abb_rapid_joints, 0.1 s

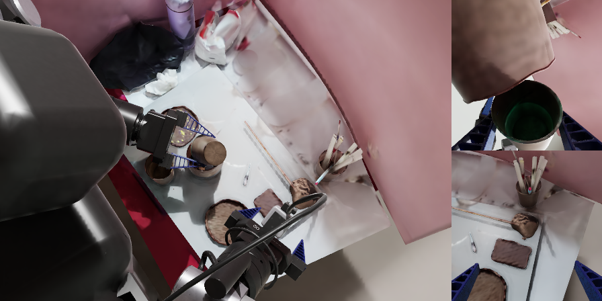R joints 19 -29 20 -133 -6 51 -76, 316 -182 189, 71 21 -67, 28 -96 0, 102. L joints -28 42 -92 -72 58 -54 -53, 297 43 150, 61 -78 -15, 77 53 37, 62. Camera 124 -250 1208, 19 24 -95, 81 -58 1
T_ROB_R: MoveAbsJ [18.7,-28.7,20.0,-132.9,-6.3,51.0,-76.4], vmax, fine, tool0;
T_ROB_R: g_MoveTo 102.3;
T_ROB_L: MoveAbsJ [-27.8,42.2,-92.0,-71.8,57.6,-54.3,-53.4], vmax, fine, tool0;
T_ROB_L: g_MoveTo 61.7;

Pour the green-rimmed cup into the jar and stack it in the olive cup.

T_ROB_R: g_MoveTo 103.4;
T_ROB_L: MoveAbsJ [-27.5,42.3,-91.9,-71.9,57.5,-54.1,-53.0], vmax, fine, tool0;
T_ROB_L: g_MoveTo 59.7;
